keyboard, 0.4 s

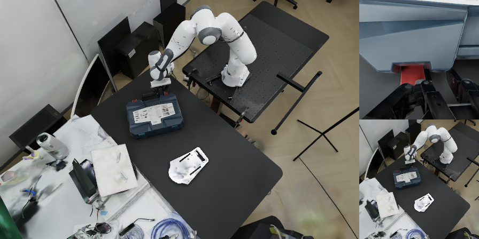R -138 1445 945, 9 94 -32, -97 1 -24, 25. Camera 1520, 0 89 45, 100 0 0

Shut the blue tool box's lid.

> r1 x25
